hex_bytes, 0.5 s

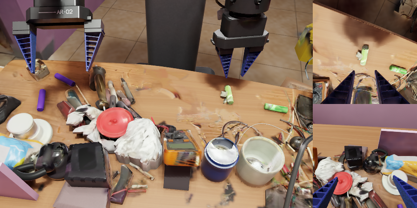R -189 317 351, 3 56 -83, -100 0 -3, 103. L 189 423 444, 2 99 -17, 99 0 12, 40. Camera 501, -1 78 63, 100 1 0

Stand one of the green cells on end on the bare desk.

8008008008008008000008487EC83884E7B097A9D3
